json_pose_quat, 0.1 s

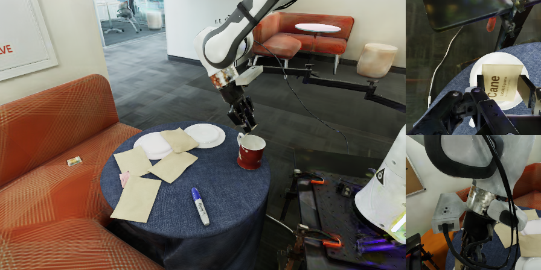R 363 -227 148, -56 16 -82, 32 95 -3, 45. Camera 374 494 579, 18 -81 -56, -97 -22 2
{"arm": {"position": [0.363, -0.227, 0.148], "rotation": [0.302, -0.159, -0.939, -0.035], "gripper": 0.045}}

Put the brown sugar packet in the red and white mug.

{"arm": {"position": [0.356, -0.221, 0.155], "rotation": [0.305, -0.142, -0.941, -0.046], "gripper": 0.033}}
